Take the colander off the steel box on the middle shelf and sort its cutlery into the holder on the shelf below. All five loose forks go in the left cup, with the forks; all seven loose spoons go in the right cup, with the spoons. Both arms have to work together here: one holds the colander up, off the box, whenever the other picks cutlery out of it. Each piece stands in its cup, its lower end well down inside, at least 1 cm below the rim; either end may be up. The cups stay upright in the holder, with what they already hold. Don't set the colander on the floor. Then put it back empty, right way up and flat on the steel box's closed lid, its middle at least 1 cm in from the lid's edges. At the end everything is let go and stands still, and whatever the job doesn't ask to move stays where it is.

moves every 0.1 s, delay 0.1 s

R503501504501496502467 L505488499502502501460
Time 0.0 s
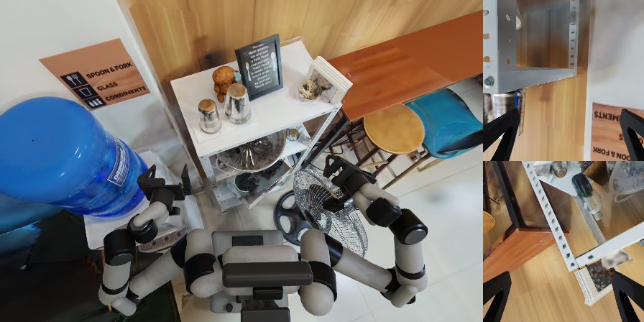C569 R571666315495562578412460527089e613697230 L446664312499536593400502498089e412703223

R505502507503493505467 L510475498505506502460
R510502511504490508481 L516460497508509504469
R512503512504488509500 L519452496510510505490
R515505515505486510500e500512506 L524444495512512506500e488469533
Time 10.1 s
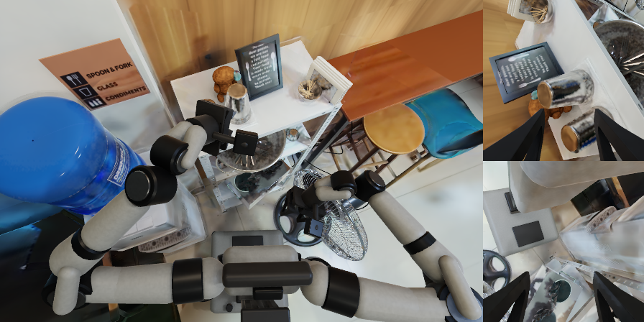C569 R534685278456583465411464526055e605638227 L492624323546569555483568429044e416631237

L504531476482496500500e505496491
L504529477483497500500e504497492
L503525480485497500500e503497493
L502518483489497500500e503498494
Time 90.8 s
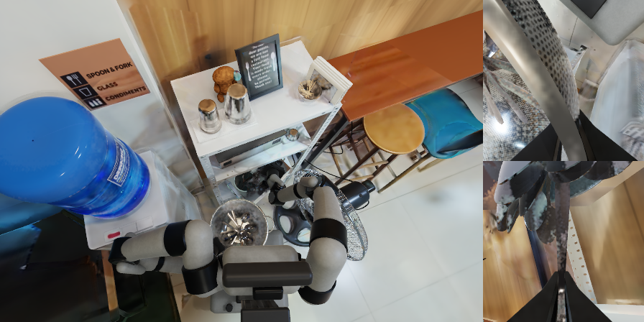C569 R540791365512556582407476529005e563691300 L472806265519591536426537445011e411695253

R490509522489485489495
R488516518492485492495e497508500
R486522517494485494495e497520497
R490528511497489496495
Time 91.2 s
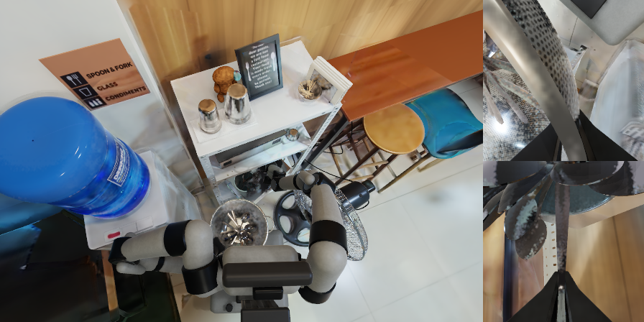C569 R535795375504566575401493511005e560689301 L472806265519591536426537445011e411695253

R492532504498490498495
R486526502499492500495
R481519502500493502495
R485510501500496502540e497514496
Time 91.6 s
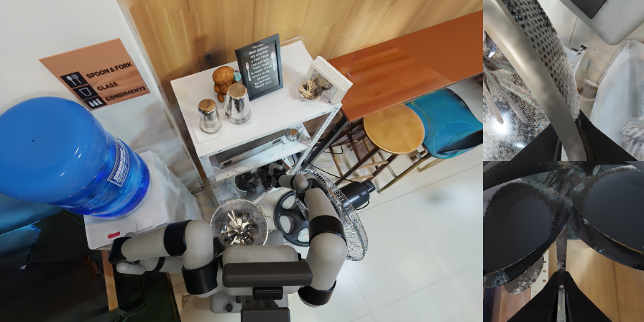C569 R536805378499567574400498501005e557698300 L472806265519591536426537445011e411695253

R492506498500498501540e504507498
R497504496499499500540
R503506495499500499522
R501505496499499499509
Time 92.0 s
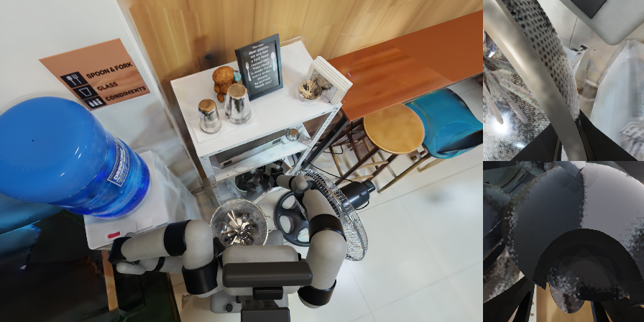C569 R532805379496566575400496498050e556701299 L472806265519591536426537445011e411695253

R497504496
R497502498
R498501499
hold
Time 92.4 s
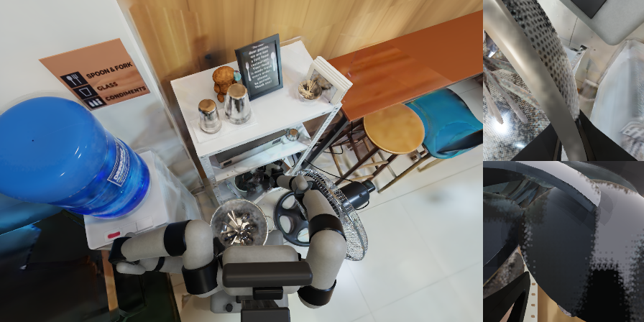C569 R532806378496567574400497498055e557701299 L472806265519591536426537445011e411695253

hold
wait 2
R500496493498500499500
R501492485496500497500
R503487477493499494500
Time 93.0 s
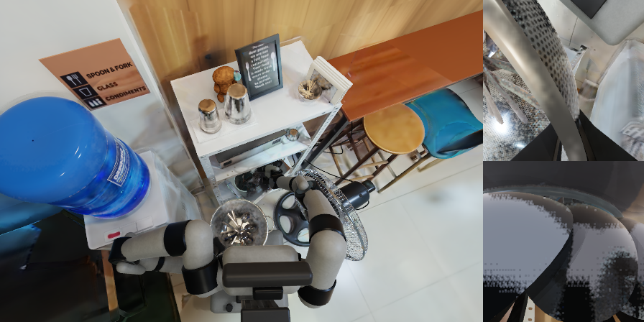C569 R530807374495570572400497496055e558699299 L472806265519591536426537445011e411695253

R509479479492500492500
R506477472488497492500
R501478464485494492500e522460501
R496477459483492492500e521462499
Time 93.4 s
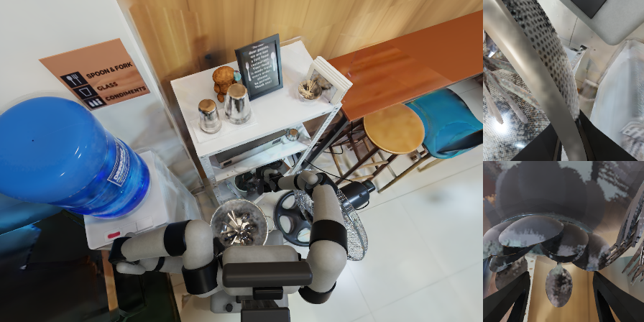C569 R530802360499581559401506490055e563686301 L472806265519591536426537445011e411695253

R495477457482490492500
R489476457481489493500 L501499501
R484475457481489493500 L503498501500501500490
R479476455481488493500e497477500 L506495501499502499490
